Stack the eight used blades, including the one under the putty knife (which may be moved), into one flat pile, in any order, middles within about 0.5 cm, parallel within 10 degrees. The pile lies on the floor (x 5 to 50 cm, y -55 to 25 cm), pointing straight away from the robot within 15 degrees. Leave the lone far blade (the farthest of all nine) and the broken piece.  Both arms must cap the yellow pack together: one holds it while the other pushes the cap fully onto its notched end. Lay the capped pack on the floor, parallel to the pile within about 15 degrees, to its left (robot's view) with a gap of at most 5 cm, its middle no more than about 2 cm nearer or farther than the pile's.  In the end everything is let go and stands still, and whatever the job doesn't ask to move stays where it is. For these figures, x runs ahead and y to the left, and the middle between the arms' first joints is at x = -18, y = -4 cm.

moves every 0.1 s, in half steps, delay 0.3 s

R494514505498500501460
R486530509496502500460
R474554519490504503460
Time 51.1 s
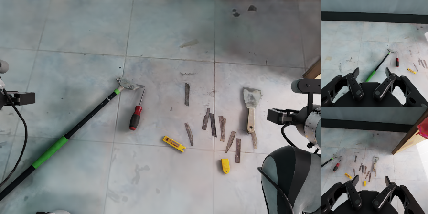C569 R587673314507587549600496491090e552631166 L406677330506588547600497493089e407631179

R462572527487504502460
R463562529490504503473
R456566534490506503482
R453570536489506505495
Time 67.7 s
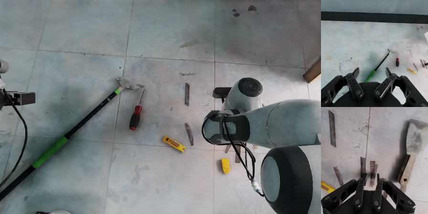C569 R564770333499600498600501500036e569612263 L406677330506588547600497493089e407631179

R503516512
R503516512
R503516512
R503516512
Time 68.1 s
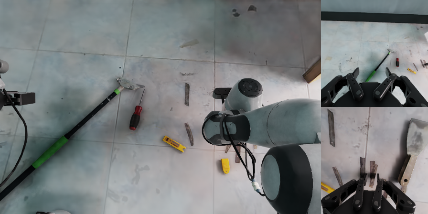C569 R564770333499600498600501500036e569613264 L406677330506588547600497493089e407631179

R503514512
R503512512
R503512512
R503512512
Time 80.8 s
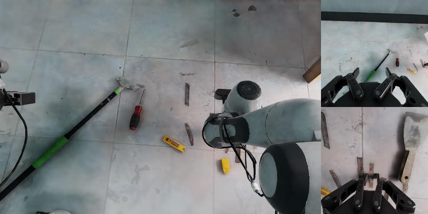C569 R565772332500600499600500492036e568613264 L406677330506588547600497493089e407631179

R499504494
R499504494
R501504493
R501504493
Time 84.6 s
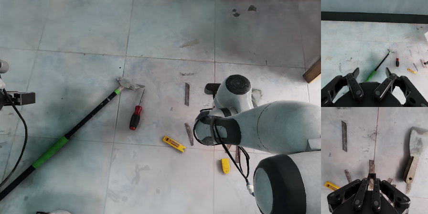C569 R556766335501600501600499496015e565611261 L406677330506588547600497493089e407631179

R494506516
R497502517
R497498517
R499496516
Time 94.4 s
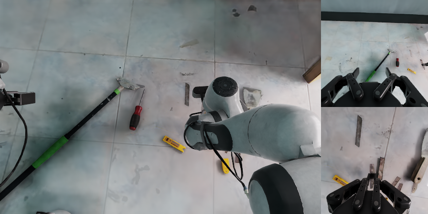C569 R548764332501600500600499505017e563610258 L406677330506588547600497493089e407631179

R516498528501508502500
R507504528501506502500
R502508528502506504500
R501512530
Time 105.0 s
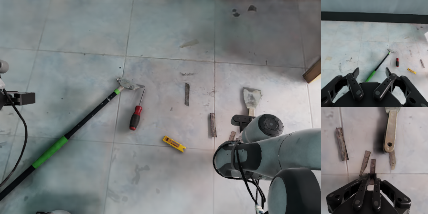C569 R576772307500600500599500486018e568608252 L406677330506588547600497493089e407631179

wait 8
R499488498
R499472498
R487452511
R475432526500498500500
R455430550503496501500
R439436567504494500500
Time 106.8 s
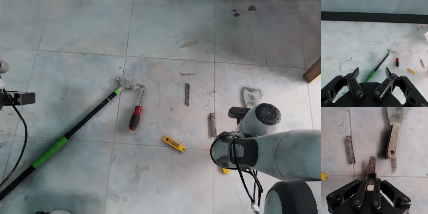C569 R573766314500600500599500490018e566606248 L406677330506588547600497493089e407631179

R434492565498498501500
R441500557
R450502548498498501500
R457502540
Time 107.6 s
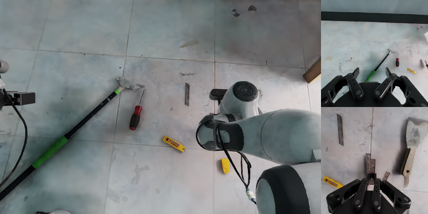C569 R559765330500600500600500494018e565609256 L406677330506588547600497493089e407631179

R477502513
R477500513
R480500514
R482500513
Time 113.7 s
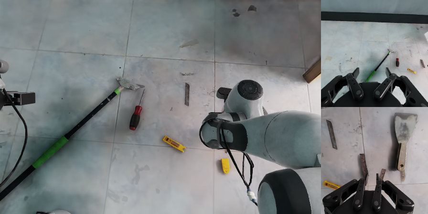C569 R564763327501600498598499479031e565608253 L406677330506588547600497493089e407631179

R514518473505524502500
R505522482505518502500
R498526492505512502500
R496530495505510502500
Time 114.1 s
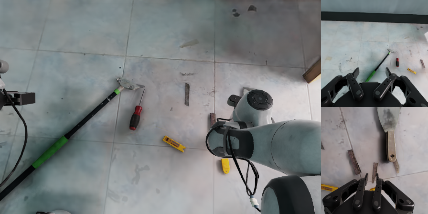C569 R570765320501600498594498466031e566607251 L406677330506588547600497493089e407631179

R494534496504510503500
R495532498504508503500
R495530498504508503500
R494528501504506503500
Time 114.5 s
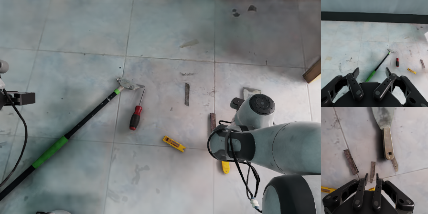C569 R571766318501600499593498462031e566607251 L406677330506588547600497493089e407631179

R494526501503506501500
R496524500503506501500
R496522500503506501500
R495522503503506501500
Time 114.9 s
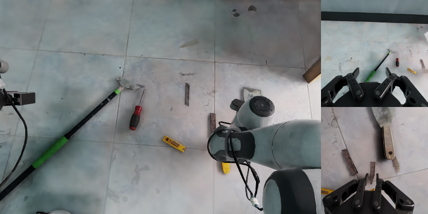C569 R571768318501600499592499462031e567608253 L406677330506588547600497493089e407631179

R495522503503506501500
R493522503503504501500
R493522503
R493522503503504501500
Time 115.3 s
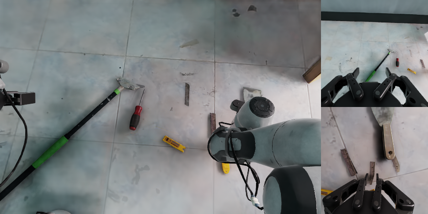C569 R571769318500600499592499461031e567608254 L406677330506588547600497493089e407631179

R493522503504506500500
R494520505504506500500
R493520503503506501500
R490520503
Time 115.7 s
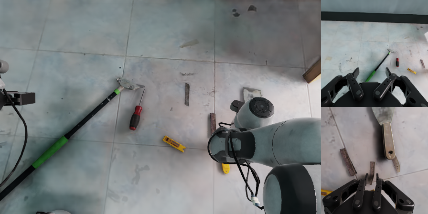C569 R571770318501600498592499462031e567608255 L406677330506588547600497493089e407631179

R490520503
R490518503
R494514501
R496508502
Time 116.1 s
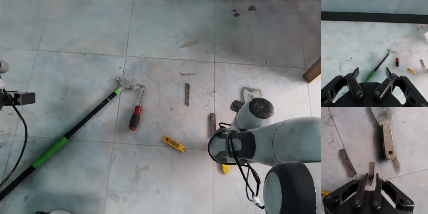C569 R571770318501600499592499460031e568609256 L406677330506588547600497493089e407631179

R497504504
R499504503
R498504501
hold
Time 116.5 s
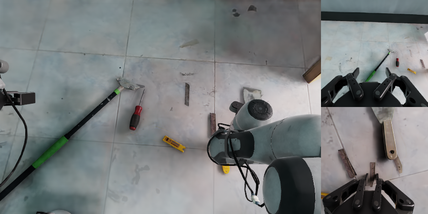C569 R570772318500600500591500459031e568610257 L406677330506588547600497493089e407631179

hold
hold
R500502500500500500484
R500502500500500500484
R499502498500500500484
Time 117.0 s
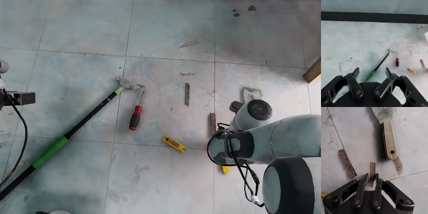C569 R570772318500600500591500459031e568610257 L406677330506588547600497493089e407631179

R500498496
R502498495
R502498495
R502498495
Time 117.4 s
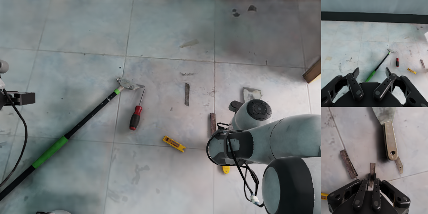C569 R570772319500600501591500459015e568610257 L406677330506588547600497493089e407631179

R502498495
R502498495
R502498495
R502498495
R502498495
R502498495
R502498495
R502498495
R502484495
R502472495
R492450506500494500500
R482430522503486501500
R463430549504472500500
R449438569505464502500
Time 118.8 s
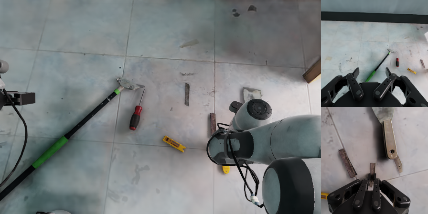C569 R570772317500600499591499459015e567609256 L406677330506588547600497493089e407631179

R439456580505458502500
R434474580504460503500
R444486569504466503500
R452498561503470501500
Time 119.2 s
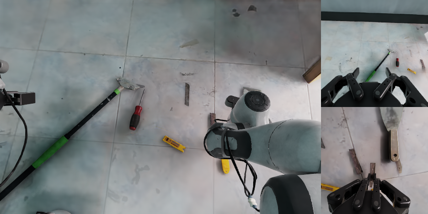C569 R566765321501600498595499470015e565607251 L406677330506588547600497493089e407631179

R460508555501474502500
R464510550501476502500
R469508546501480502500
R473512542503484501500
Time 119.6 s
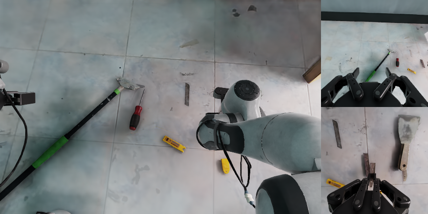C569 R560762329501600500599499484015e564608253 L406677330506588547600497493089e407631179

R479512535503486501500
R480516532503488501500
R482516531503488501500
R484512532504490500500
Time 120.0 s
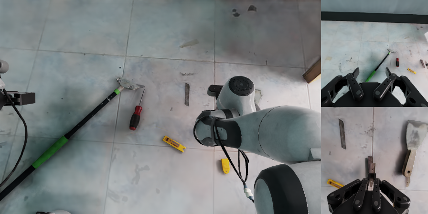C569 R557764332500600499600500491015e564609257 L406677330506588547600497493089e407631179

R484512532504492500500
R486510531505494502500
R488508530505494502500
R488504530507496501500
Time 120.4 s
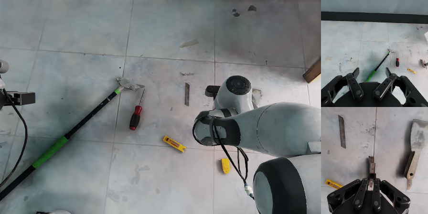C569 R556766332500600498600499494015e565610259 L406677330506588547600497493089e407631179

R490502529507496501500
R490500529507496501500
R490500529507496501500
R492500524504496500500
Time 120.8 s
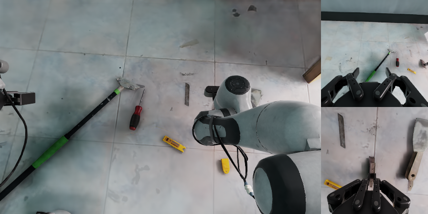C569 R556767332500600497600500495015e565611261 L406677330506588547600497493089e407631179

R494502516
R497502508
R500502504
hold
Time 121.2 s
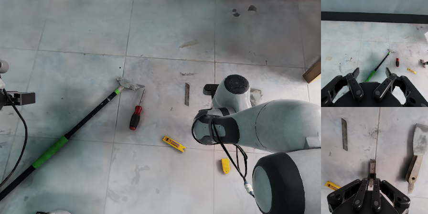C569 R555767335500600500600500496015e565611262 L406677330506588547600497493089e407631179

hold
hold
hold
hold
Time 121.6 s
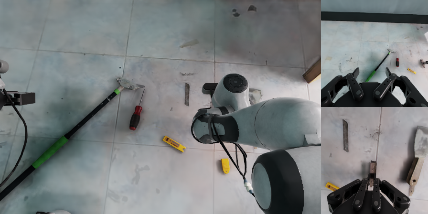C569 R554767336500600500600500497015e565612263 L406677330506588547600497493089e407631179

hold
hold
hold
hold
hold
hold
hold
hold
hold
hold
hold
R504498498
R504498498
R504498498
R504498498
R504498498
R504498498
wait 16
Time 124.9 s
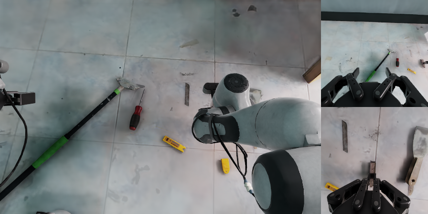C569 R555767336500600500600500496015e565612263 L406677330506588547600497493089e407631179

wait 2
R497498499500500500516
R497500499500500500516
R497500499500500500516
hold
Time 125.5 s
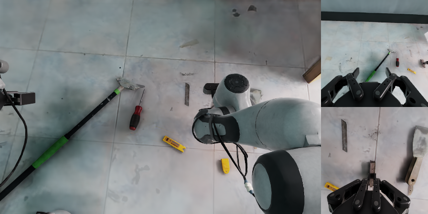C569 R555767336500600500600500497015e565612262 L406677330506588547600497493089e407631179

hold
hold
hold
hold
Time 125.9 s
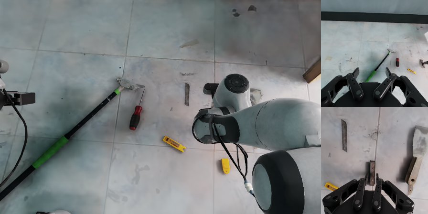C569 R555767336500600500600500497031e565612262 L406677330506588547600497493089e407631179

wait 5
R505486497
R513472496
R541470483500496500500
R567470472501494502500
R566478471
R573488467501496502500
R577494465501496502500
R582496463499494503500
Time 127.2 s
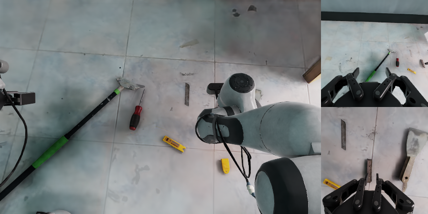C569 R560764334501600500600499500031e565610258 L406677330506588547600497493089e407631179

R567498472
R570498475502496504500
R572498474502496504500
R583498469504496503500
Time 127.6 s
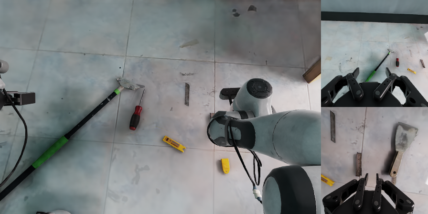C569 R572763329502600499600498503031e567608254 L406677330506588547600497493089e407631179

R568498476
R563506479504498505500
R555512485506498504500
R551518487506496504500
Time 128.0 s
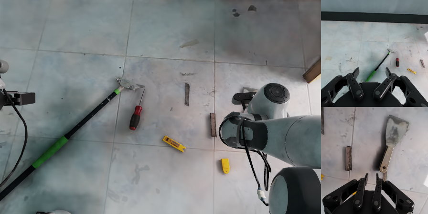C569 R583763324501600498600499507031e569608252 L406677330506588547600497493089e407631179

R544518490
R531526496
R520532504
R512538507
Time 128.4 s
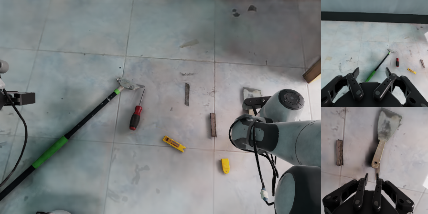C569 R591764320501600498600499510031e571607251 L406677330506588547600497493089e407631179

R509540509
R511536508
R511532510
R512526512
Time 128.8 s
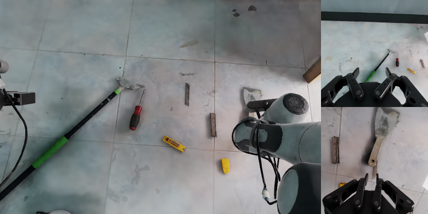C569 R593765319501600499599499510031e572608251 L406677330506588547600497493089e407631179

R512524512
R512522512
R512522512
R512524512
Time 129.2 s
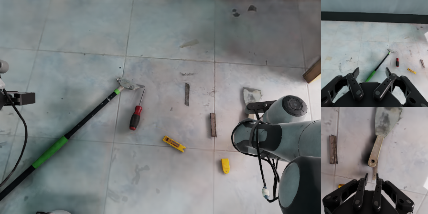C569 R593768318500600499600500510031e573609254 L406677330506588547600497493089e407631179

R512524512
R511524513
R511522515
R511522515
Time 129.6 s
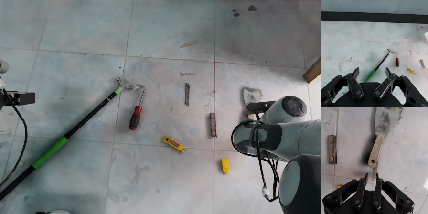C569 R593768318500600499600500510031e574609254 L406677330506588547600497493089e407631179

R513522514
R513522514
R513522514
R513522514
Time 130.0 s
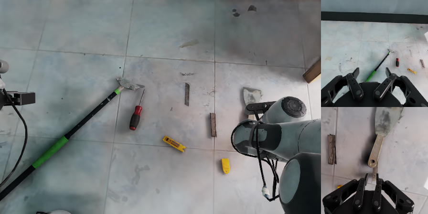C569 R593769318500600499600500509031e574609255 L406677330506588547600497493089e407631179

R511520515
R511518515
R511518515
R511516513
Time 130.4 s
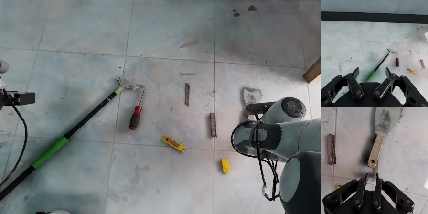C569 R593770318500600499600500509031e574610256 L406677330506588547600497493089e407631179

R508514512
R503508512
R500502509
R497500504
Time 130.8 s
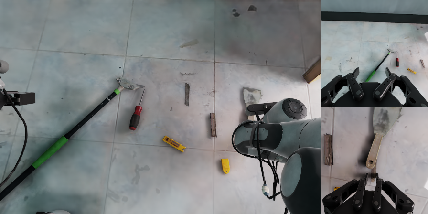C569 R594771319500600500600500509031e575610257 L406677330506588547600497493089e407631179

R500500500
hold
hold
hold
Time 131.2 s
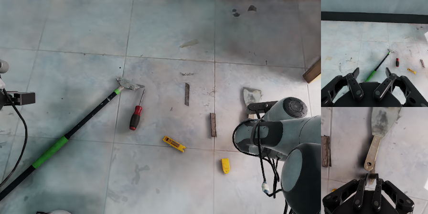C569 R595772320500600501600500509031e576611259 L406677330506588547600497493089e407631179

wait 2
R499502498500500500486 L513510498496496500460
R499504498500500500486 L523518498491492500460
R499504498500500500486 L547536497483486502462
R500504496 L565552498476480500479
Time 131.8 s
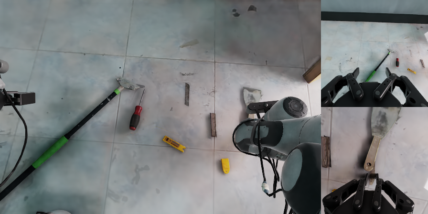C569 R595772320500600501600500509031e576611259 L406677330506588547600497493089e407631179

R500504496 L558546501479484499494
R500504496 L563550503479482497500
R500504496 L568552503476480496500
R500504496 L573552500475478494500
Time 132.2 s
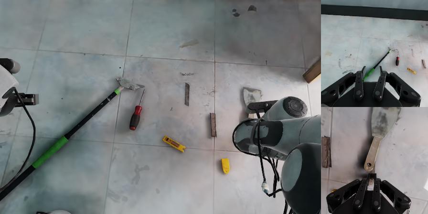C569 R595772321500600501600500510018e576611259 L411681328502591541600498500050e409629181

R501500493 L582554500472478493500
R501494488 L585554501470476492500
R502490486 L583552502470478492500
R504488476 L586554503470476492500
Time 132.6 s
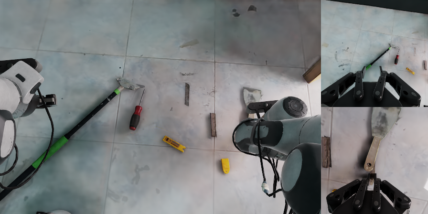C569 R595772321500600501600500510018e576611259 L419690327499595531600498510050e411623186

R506486466 L588556504469476491500
R508484456 L586556503469476491500
R514478436 L588558502469476491500
R515474420 L588558502470476488500
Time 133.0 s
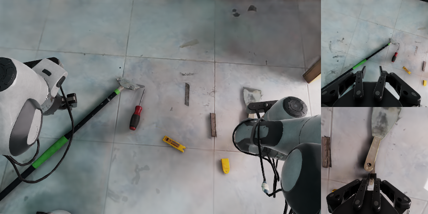C569 R595772321500600501600500510018e576611259 L430698326498598518598498521050e413616196

R515470411 L587556501470476488500
R491456435 L587556501470474488500
R469442468502504499500 L589558500469474486500
R454430496504504498500 L587556501471476485500
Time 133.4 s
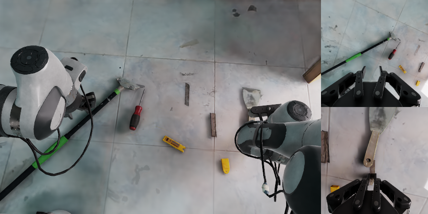C569 R597772316499600500599501510018e576610257 L441707325500600505595498532050e415610209

R430438516504506498500 L589556500471476485500
R414450528501508497500 L589556500473474484500
R406464532501510497500 L589556501473474484500
R406472534499510498500 L590558503474474483500
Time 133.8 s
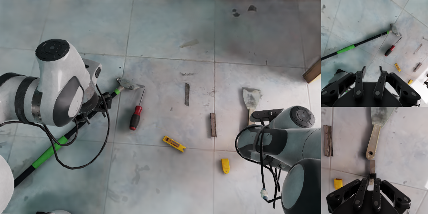C569 R595768312499600500600501509018e573608252 L452715324506599491590499543050e417606222

R411476541499510498500 L589560506476474483500
R415478545499510498500 L590560508476474483500
R417480549499510498500 L590562508478474482500
R416486551497510499500 L590562508478474482500
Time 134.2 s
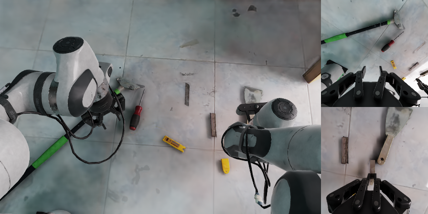C569 R582765317499600501600501506018e569607250 L464723323514597479585499553050e418604236

R418490551497508499500 L590562508478474482500
R424496550496508497500 L589562506478472482500
R431500546496506497500 L592562507477472480500
R438502541496506497500 L588562507480474481500
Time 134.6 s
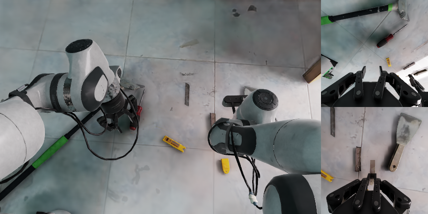C569 R569764324499600501600501502018e566607252 L475732322524592470578499562050e420604249

R453506531496506497500 L588562507480474481500
R467510523498504496500 L588564509482474480500
R479512517 L586560508483474479500
R487506511 L562546510488482484500
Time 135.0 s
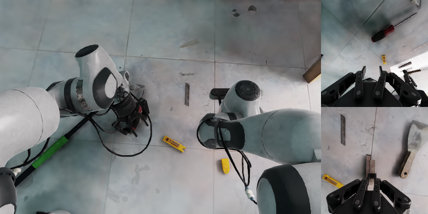C569 R559765331499600501600501500018e565609257 L487740321536586464570500571050e422607261

R494502510 L554540510491484486500
R498498510 L548532512494486487500
R500496509 L545528511496486487500
R500494509 L542528509497488488500
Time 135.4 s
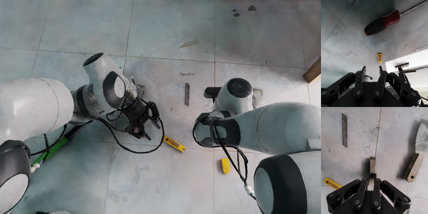C569 R555768332499600499600501499018e565611261 L497748320547579461563502578050e424611272

R500494509 L535526508497490490500
R500492509 L531524509497490490500
R501492511 L528520509498490492500
R501490511 L527520509500492491500
